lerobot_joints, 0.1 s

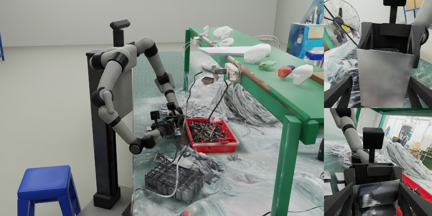R joints -14 59 -51 -79 63 -70 -80, 342 -160 163, 2 99 14, 94 -7 32, 58. L joints -20 26 -63 -83 10 -36 -23, 358 -144 133, 10 -99 4, -95 -11 -29, 70. Camera 900 -1702 840, -34 88 -34, 93 36 0
{"right_j1.pos": -14.2, "right_j2.pos": 59.3, "right_j3.pos": -51.5, "right_j4.pos": -78.9, "right_j5.pos": 63.5, "right_j6.pos": -70.5, "right_j7.pos": -79.6, "right_grip.pos": 64, "left_j1.pos": -19.7, "left_j2.pos": 25.6, "left_j3.pos": -63.0, "left_j4.pos": -82.9, "left_j5.pos": 10.3, "left_j6.pos": -36.4, "left_j7.pos": -22.8, "left_grip.pos": 78}

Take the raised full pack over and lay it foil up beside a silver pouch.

{"right_j1.pos": -14.2, "right_j2.pos": 59.3, "right_j3.pos": -51.5, "right_j4.pos": -78.9, "right_j5.pos": 63.5, "right_j6.pos": -70.4, "right_j7.pos": -79.6, "right_grip.pos": 59, "left_j1.pos": -19.8, "left_j2.pos": 25.6, "left_j3.pos": -63.3, "left_j4.pos": -82.9, "left_j5.pos": 9.9, "left_j6.pos": -36.0, "left_j7.pos": -22.5, "left_grip.pos": 69}
